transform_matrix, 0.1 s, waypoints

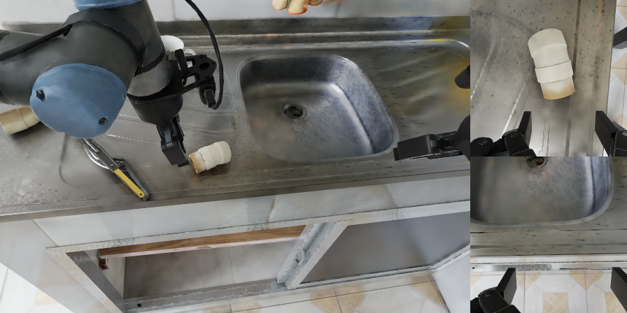R 371 -388 252, 48 2 -87, -1 -100 -3, 87. L 476 10 183, 2 -21 -98, -100 -9 0, 62. Camera 90 1 663, 59 -15 -79, -15 -99 7
right matrix: 0.875 -0.007 0.484 0.371 -0.019 -1.000 0.022 -0.388 0.484 -0.028 -0.875 0.252; gripper: 0.087
left matrix: 0.086 -0.996 0.022 0.476 -0.974 -0.088 -0.210 0.010 0.211 -0.004 -0.977 0.183; gripper: 0.062

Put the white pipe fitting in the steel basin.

left matrix: 0.136 -0.990 0.034 0.479 -0.968 -0.140 -0.207 0.000 0.209 -0.005 -0.978 0.185; gripper: 0.071
